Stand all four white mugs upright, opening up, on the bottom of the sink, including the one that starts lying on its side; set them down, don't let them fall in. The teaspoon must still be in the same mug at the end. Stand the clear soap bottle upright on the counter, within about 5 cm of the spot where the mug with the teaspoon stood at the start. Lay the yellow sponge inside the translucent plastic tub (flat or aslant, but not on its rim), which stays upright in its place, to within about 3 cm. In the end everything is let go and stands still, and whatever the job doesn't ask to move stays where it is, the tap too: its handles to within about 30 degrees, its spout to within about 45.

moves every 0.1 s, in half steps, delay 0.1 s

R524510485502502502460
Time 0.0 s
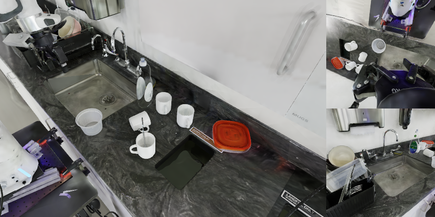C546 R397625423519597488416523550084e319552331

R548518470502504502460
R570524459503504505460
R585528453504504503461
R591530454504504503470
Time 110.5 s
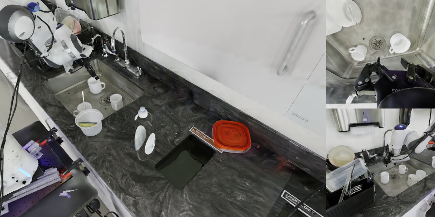C546 R401689508525596516451498587081e378560404

R488490468490498511500
R483500475492498503500
R483504479492500501500
R486502482494500499500
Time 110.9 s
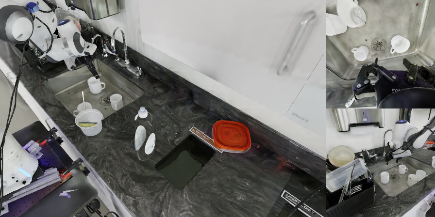C546 R400688506519597514449498586084e379558401

R492500483
R496498485
R499496490
R501496494
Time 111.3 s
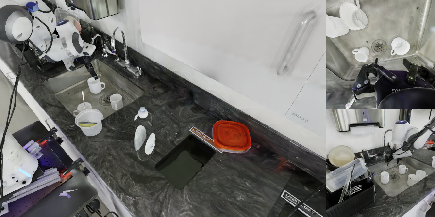C546 R399688504520597512449500586084e379558401

R500496498
hold
hold
hold
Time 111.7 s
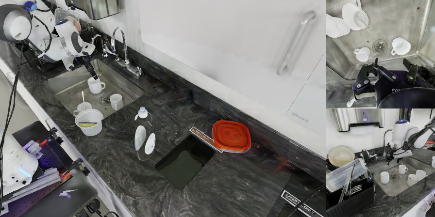C546 R399687504520597512449500586084e379557400

hold
hold
hold
hold
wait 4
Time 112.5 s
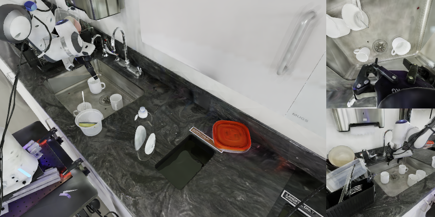C546 R399687504520597512450500586084e379557400

hold
hold
hold
hold
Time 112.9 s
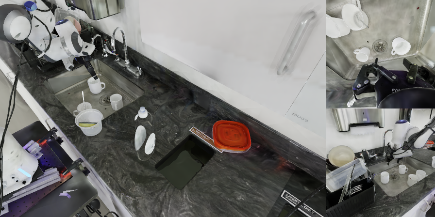C546 R399687504520597512450500586084e379557400

done
